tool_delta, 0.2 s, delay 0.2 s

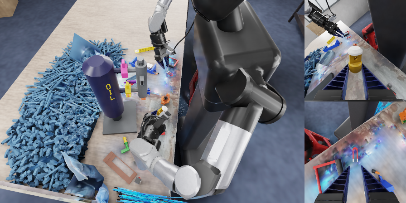R 95 847 809, 35 87 -35, -71 0 -71, 33. L 41 794 428, 33 36 87, 76 44 -48, 34. Camera 887, 0 85 53, 100 0 0

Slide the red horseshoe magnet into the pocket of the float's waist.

R501500518500500499499 L500500500500500500466
